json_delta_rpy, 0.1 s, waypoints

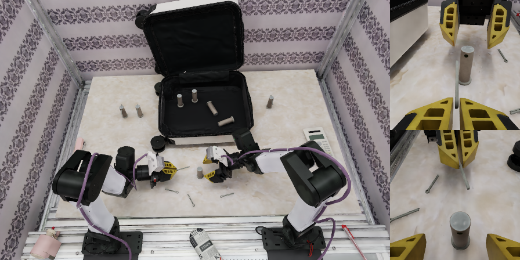R 234 -25 68, -4 89 -45, 100 3 -3, 51. L 235 96 65, 16 -96 -25, -98 -18 3, 3. Camera -174 -15 977, 54 3 -84, -2 -100 -4

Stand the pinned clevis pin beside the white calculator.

{"right": {"position": {"x": 5.1, "y": 11.0, "z": -9.7}, "rotation": {"roll": 0.4, "pitch": -1.1, "yaw": -1.9}, "grip": 0.55}, "left": {"position": {"x": 1.5, "y": -6.7, "z": -0.5}, "rotation": {"roll": -0.4, "pitch": -1.1, "yaw": -3.5}, "grip": 0.00}}
